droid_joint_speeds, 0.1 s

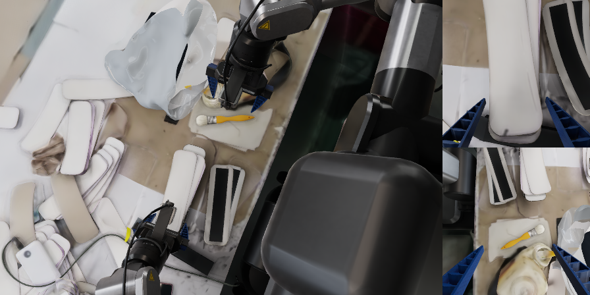R joints -11 -93 8 -122 75 -71 30, 279 -269 245, 1 37 -93, 100 2 2, 101. L joints -46 56 -64 -102 -102 -47 -52, 327 85 70, 6 -51 -86, -100 -8 -2, 89. Camera 199 1 1037, 8 -18 -98, -92 -39 0

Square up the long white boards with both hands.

[-0.47, 0.21, 0.32, 0.04, 0.19, -0.32, 0.06, 0.00, 0.08, 0.00, 0.05, 0.10, 0.21, 0.10, 0.27, 0.11]
